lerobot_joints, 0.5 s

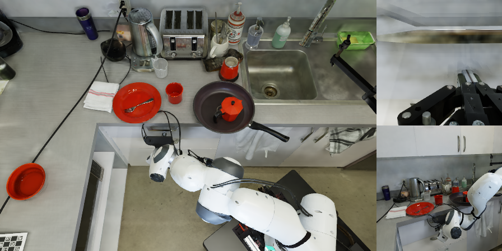R joints 36 71 -24 -79 -84 146 -35, 758 112 25, 70 -53 -48, -60 -80 0, 1. Camera 205 344 1286, 37 -27 -89, -59 -81 0
{"j1.pos": 35.6, "j2.pos": 70.9, "j3.pos": -23.9, "j4.pos": -79.1, "j5.pos": -83.9, "j6.pos": 146.0, "j7.pos": -35.3, "grip.pos": 1}

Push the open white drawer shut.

{"j1.pos": 33.1, "j2.pos": 74.4, "j3.pos": -24.0, "j4.pos": -73.2, "j5.pos": -83.2, "j6.pos": 145.5, "j7.pos": -37.7, "grip.pos": 1}
